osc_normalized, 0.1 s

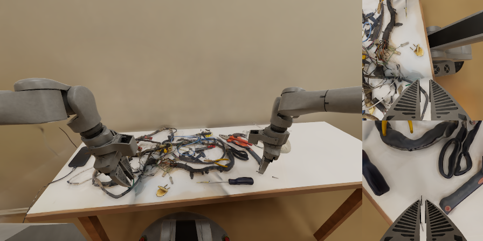R 252 -367 14, 0 -1 -100, 87 -48 0, 11. L 122 214 113, 9 -21 -97, -99 5 -11, 23. Base. Camera -237 24 576, 87 -1 -50, -1 -100 0

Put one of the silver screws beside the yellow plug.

[-0.003, 0.003, -0.003, 0.003, 0.002, -0.001, 1.00, 0.000, 0.000, 0.000, 0.000, 0.000, 0.000, 0.58, 0.000, 0.000, 0.000]
